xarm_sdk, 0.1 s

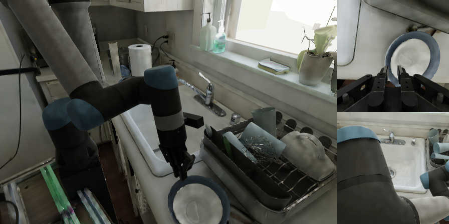R 271 -320 116, 6 -27 -96, 21 -94 28, 20. Camera 82 -623 555, 38 75 -54, 89 -46 -1
arm.set_servo_cartesian([271.3, -320.1, 116.3, 163.9, 0.1, 12.9])
arm.set_gripper_position(196)

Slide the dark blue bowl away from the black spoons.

arm.set_servo_cartesian([273.9, -316.5, 119.3, 167.3, -0.1, 11.3])
